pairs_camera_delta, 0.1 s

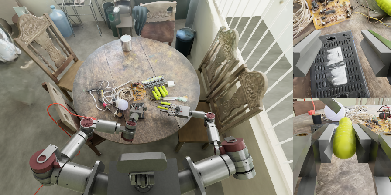R 123 84 1326, -95 -15 29, 28 -83 48, 21. L -54 57 1340, 11 -30 95, 99 12 -7, 49. Camera 1276, -1 -51 -86

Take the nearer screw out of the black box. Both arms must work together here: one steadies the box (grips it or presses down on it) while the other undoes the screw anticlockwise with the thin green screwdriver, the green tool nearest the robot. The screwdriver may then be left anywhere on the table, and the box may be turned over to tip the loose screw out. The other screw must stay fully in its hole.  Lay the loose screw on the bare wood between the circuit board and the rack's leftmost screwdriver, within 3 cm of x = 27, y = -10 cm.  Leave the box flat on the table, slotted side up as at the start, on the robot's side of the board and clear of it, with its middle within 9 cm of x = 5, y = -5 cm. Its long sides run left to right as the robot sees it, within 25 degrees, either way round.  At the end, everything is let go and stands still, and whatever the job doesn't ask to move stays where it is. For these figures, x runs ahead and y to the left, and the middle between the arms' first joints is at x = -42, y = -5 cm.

R: position x=-1 y=+3 z=+2 rotation rx=-0.2 ry=+0.4 rz=-0.4 grip=-21 | L: position x=+5 y=-27 z=+17 rotation rx=-1.6 ry=+0.0 rz=-1.2 grip=+1
